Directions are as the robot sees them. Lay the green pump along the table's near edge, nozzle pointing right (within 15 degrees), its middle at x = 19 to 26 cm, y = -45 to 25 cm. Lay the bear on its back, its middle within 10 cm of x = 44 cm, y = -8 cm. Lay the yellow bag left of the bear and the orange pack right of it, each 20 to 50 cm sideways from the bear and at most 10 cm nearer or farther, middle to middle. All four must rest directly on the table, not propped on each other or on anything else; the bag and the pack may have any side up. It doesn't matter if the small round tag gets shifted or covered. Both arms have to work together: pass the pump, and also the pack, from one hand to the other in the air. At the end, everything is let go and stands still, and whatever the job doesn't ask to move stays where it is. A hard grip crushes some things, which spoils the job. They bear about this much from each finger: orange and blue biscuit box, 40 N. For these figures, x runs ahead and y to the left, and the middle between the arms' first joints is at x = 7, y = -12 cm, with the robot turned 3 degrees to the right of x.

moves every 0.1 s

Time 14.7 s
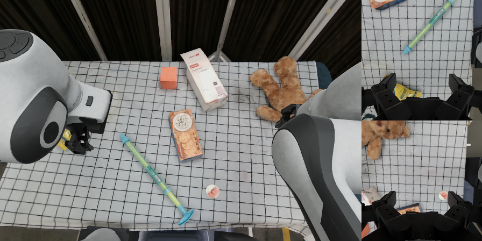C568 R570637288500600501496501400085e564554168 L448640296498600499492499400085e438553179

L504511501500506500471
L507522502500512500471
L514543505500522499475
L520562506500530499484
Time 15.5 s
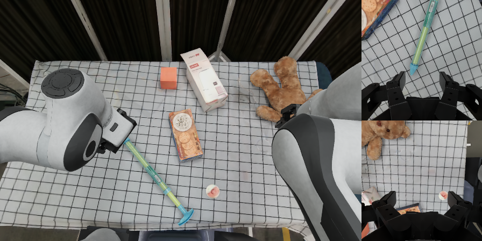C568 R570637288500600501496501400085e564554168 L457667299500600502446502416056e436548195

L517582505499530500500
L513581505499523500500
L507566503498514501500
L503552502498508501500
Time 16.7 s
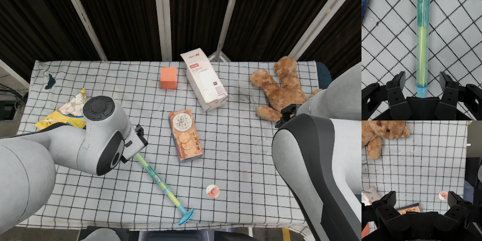C568 R570637288500600501496501400085e564554168 L462693300500600501427501432056e442546223

L500503501
hold
hold
hold
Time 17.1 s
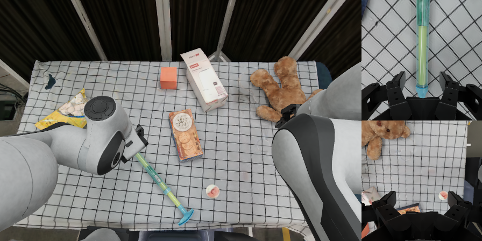C568 R570637288500600501496501400085e564554168 L462694300500600500426500432056e443546224

hold
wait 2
L500508499
L499517500
L499532499500501499500
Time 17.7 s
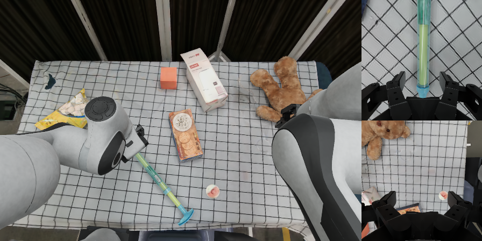C568 R570637288500600501496501400085e564554168 L462695301500600501426501433056e443547227

L498545499499502499500
L499543497
L499537497
L501523500
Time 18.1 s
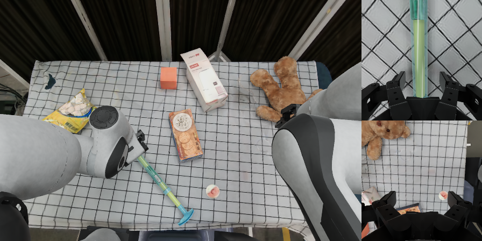C568 R570637288500600501496501400085e564554168 L460706299500600501425501434056e447550238

L503511502
L504503503
L505500502
L504499500
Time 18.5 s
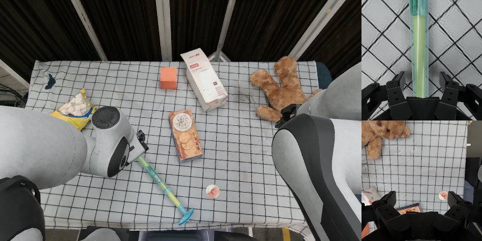C568 R570637288500600501496501400085e564554168 L460708300500600500425500434056e448551242

L504499499
L503500499
L502500499
hold
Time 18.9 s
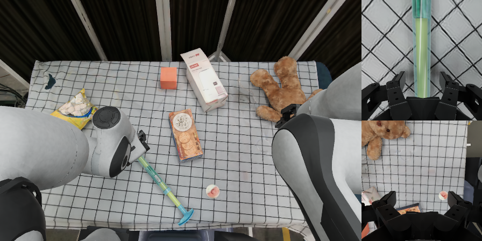C568 R570637288500600501496501400085e564554168 L461708300501600500425501434056e449551242

hold
hold
hold
R500500500500500500481 L499500500500500500460
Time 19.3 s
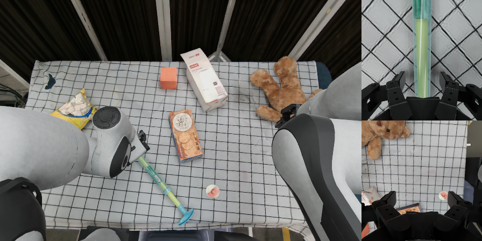C568 R570637288500600501496501400083e564554168 L461708300501600500425501434054e449551242

R500500500500500500481 L499500500500500500460
R500500500500500500484 L499500500500500500460
R500500500500500500494 L499500500500500500460
L499500500500500500467
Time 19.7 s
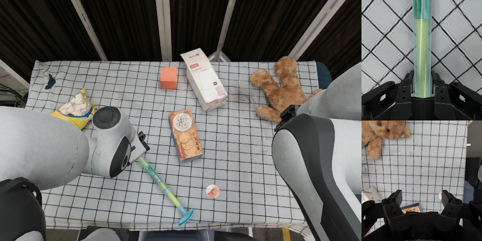C568 R570637288500600501496501400066e564554168 L461708300501600500425501434025e449551242

L499500500500500500475
L499500500500500500476
L499500500500500500476
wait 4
R492505504500499503500 L500486500
R485510507499498506500 L500472500
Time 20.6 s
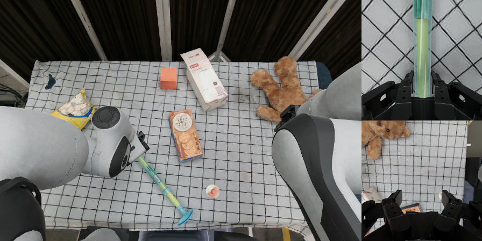C568 R570637288499600501496501400066e564553168 L461708300501600500425501434024e448551240

R471520514499495511500 L509452499500492501490
R459529521499493515500 L517436498500482501490
R453536525498492518500 L527438497500472501490
R452540526497492519500 L535447496501465500490
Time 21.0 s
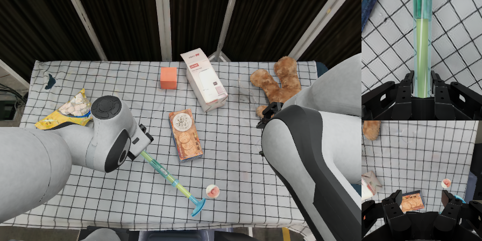C568 R558642292486599501502501400066e567551175 L466695302501600501438501422024e445547228

R453542526497492519500 L540460493500462501490
R453541527497491519500 L541471492499460501490
R453539528497491519500 L542476493498459501490
R453537529498491519500 L542477494498459500490
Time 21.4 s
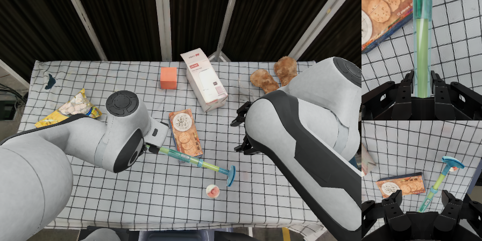C568 R544653298467594496510499400066e570547190 L477686301501600502472502404024e445546220

R456536529498492517500 L540476496498460500490
R459537528498493515500 L539476496498461500490
R465538523499495511500 L530479496499468500490
R470539518500496508500 L523482496499476501490
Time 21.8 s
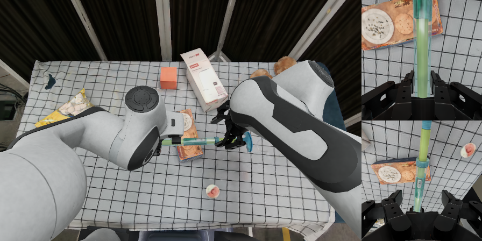C568 R531663303454588492516499401066e568545205 L488682302501600502507502400024e446546219

R475538512500497504500 L512487496499485501490
R479536508500498502500 L506490496498491501490
R481534506 L502492496498494501490
R482532505 L501492496498496501490
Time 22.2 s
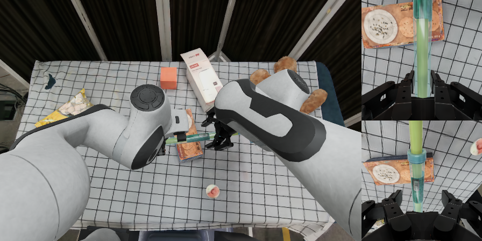C568 R525672304452587490517498402066e565546215 L490681301500600501514501401024e447546218

R485526505 L502493496499496501490
R489521504 L502493496499497500490
R493514505 L502493497
R495509505 L501494497
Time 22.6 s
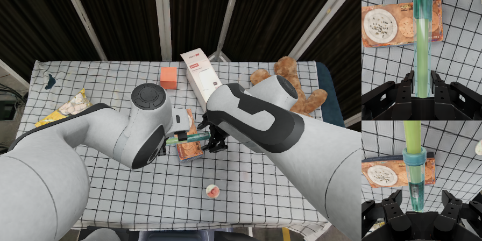C568 R523677303452587489518498402066e563547219 L490680301500600500517500401024e447546218

R496506506 L500496498
R496505505
R496505505
R496505505 L499502500
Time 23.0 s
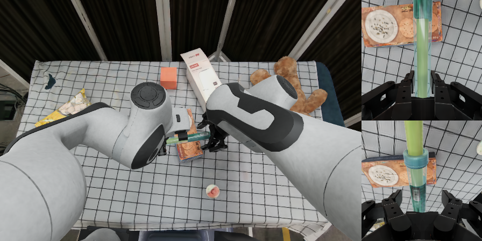C568 R523677304452587490518499402066e563547220 L490679301500600501517500402024e446546216

R497505504 L499502499
R498504502 L499502499
R499502501 L500502499
L500502499
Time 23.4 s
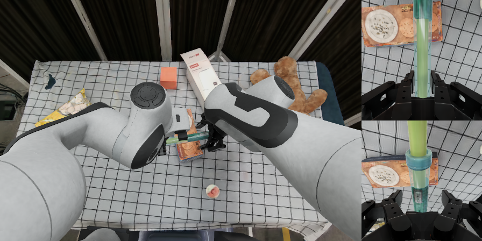C568 R522679304452587490518499402066e562547221 L490679301500600500517500402024e446546216

L500502499
hold
hold
hold
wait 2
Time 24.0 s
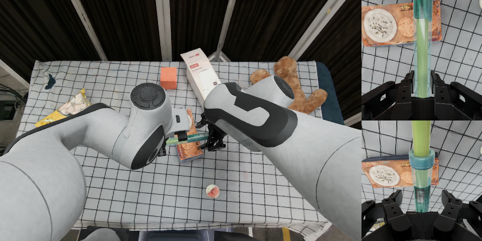C568 R522679305452587490518499402066e562547221 L490679300500600500517500402024e446546216

R500499499500500501460
R500499499500500501460
R500499499500500500460
R501499499500500500460
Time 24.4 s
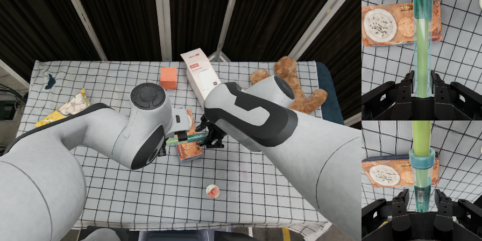C568 R522678305451587490518499402038e562547221 L490679300500600500517500402024e446546216

R501500499500500500460
R501500499500500500466
R501499499500500500475
R501499499500500500476
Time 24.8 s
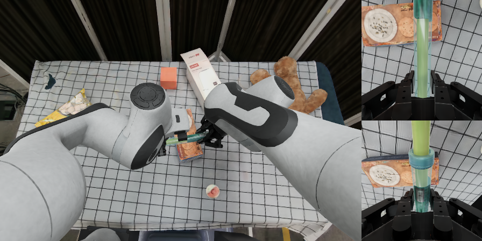C568 R522679305451587490518499402024e562547221 L490679300500600500517500402024e446546216

R501499499500500500476
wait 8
L500500500500500501518
L500500500500500501518
L499499500500500501518
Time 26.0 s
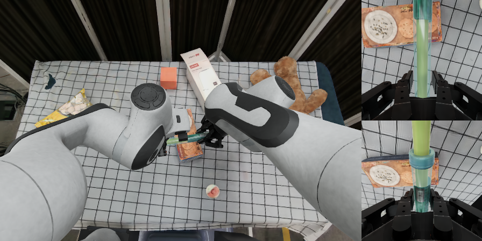C568 R522678305451587491518500402024e562547221 L491679300500600501517501401037e446546217

L498499500500499501510
L495491501
L493482501
R502502495500494500490 L490467502
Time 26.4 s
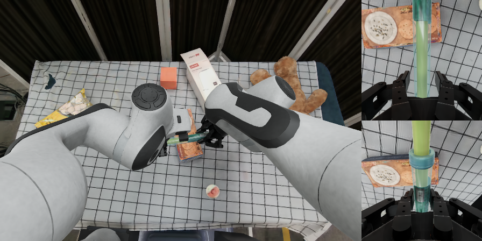C568 R522678305451587491518500402024e562547221 L491679300501600501516501401042e446546216

R504502491500487500490 L486453502
R509503484499476500490 L479447509
R513503479499468500490 L474447516
R516503479499464500490 L469461527499497500500
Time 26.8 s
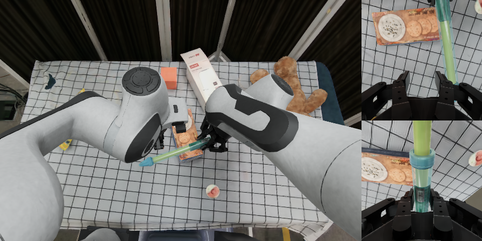C568 R524679298455587480541500409024e563547221 L488666304501600502517502401042e443545209

R516503481500462500490 L465475535498496501500
R516503482499461501490 L464489541498496502500
R515505482499460500490 L465498544497496502500
R516506483499460500490 L468504546497496503500
